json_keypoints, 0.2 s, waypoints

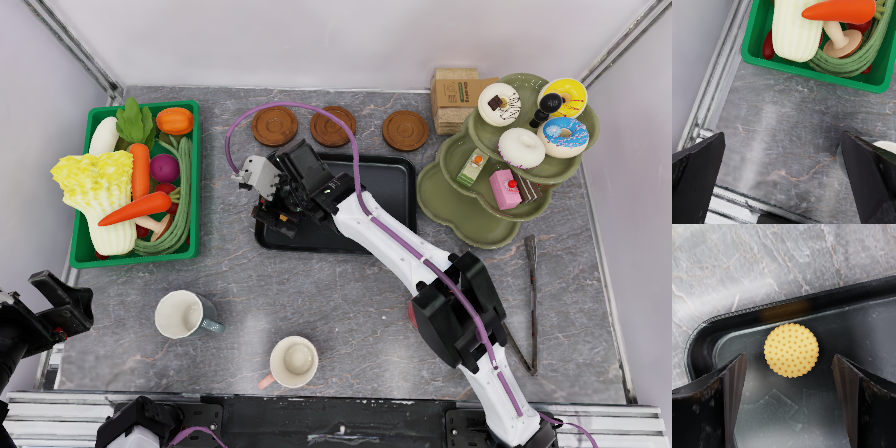R 418 127 36, 17 69 -71, 97 -24 0, 71. L 195 420 222, 73 28 -62, 35 -94 0, 92. Camera 150 2 766, 31 0 -95, 2 -100 0
{"right": {"points": [398.2, 45.0, 120.6, 374.0, 138.2, 35.7, 462.5, 116.6, 35.7]}, "left": {"points": [106.7, 386.2, 296.7, 214.5, 367.4, 222.0, 174.8, 472.3, 222.5]}}

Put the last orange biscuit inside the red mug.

{"right": {"points": [402.8, 50.4, 107.4, 379.1, 144.1, 23.1, 466.8, 122.2, 22.7]}, "left": {"points": [106.9, 386.2, 296.7, 214.7, 367.4, 222.0, 175.0, 472.3, 222.5]}}
